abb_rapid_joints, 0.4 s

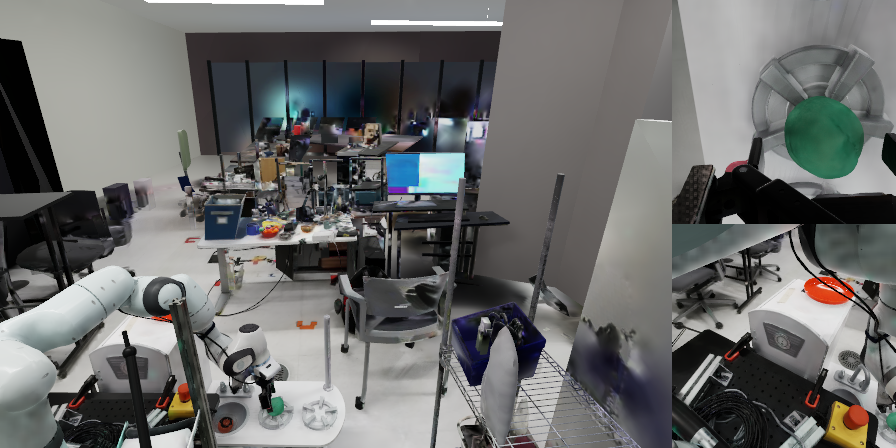R joints -21 78 -15 -84 22 165 39, 503 -402 -306, 1 -18 -98, 99 10 -1, 88. Camera -531 -693 799, 94 4 -34, 5 -100 0
MoveAbsJ [-20.7,78.3,-15.3,-84.4,22.1,165.5,39.2], vmax, fine, tool0;
g_MoveTo 88.0;

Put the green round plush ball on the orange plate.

MoveAbsJ [-22.0,82.4,-15.1,-78.8,22.2,164.2,39.9], vmax, fine, tool0;
g_MoveTo 87.9;
